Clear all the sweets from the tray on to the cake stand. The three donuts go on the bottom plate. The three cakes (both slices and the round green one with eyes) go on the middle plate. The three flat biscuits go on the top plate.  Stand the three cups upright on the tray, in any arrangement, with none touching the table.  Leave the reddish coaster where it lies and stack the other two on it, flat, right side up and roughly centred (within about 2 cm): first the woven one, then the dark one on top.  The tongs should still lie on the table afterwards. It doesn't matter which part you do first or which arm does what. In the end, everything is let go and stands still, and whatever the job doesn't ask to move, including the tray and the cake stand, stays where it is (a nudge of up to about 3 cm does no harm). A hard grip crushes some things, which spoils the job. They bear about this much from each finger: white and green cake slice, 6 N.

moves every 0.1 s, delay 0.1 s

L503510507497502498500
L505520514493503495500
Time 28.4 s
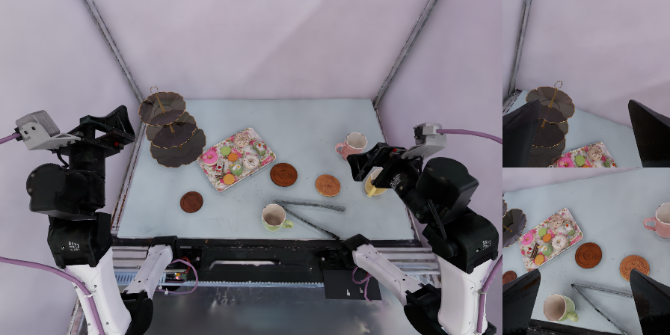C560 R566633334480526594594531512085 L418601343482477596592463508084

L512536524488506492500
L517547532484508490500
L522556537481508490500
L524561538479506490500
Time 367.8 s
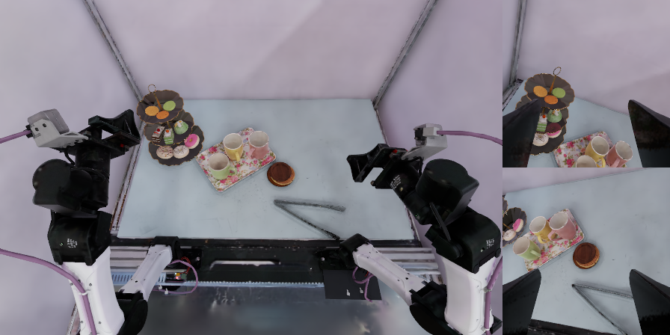C560 R565633334479525594594531513084 L419606344484483597593464509084

R503502500 L499484494507499500500
R504502500 L499484494507499500500
R503502500 L498484493507499500500
R503502500 L496484493507498500500
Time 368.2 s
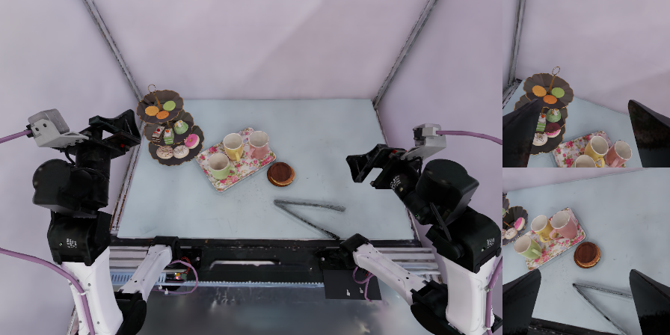C560 R565633334478525594594531514084 L420606344485483597593464508084

R503502500 L495484493507497500500
R503502500 L497484494507498500500
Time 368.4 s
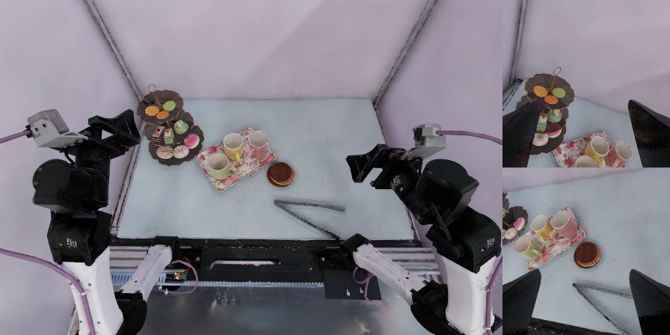C560 R565633334478525594594531514084 L420606344484484597593464509084

done
